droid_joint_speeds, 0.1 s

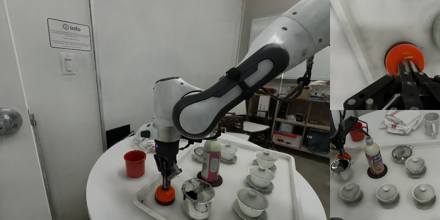R joints 15 67 6 -64 -8 131 -51, 705 255 62, -1 0 -100, -97 26 1, 0. Camera 425 611 435, 61 -75 -26, -77 -64 2

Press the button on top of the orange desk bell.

[-0.03, -0.41, 0.02, -0.39, 0.01, -0.02, 0.01, 1.00]
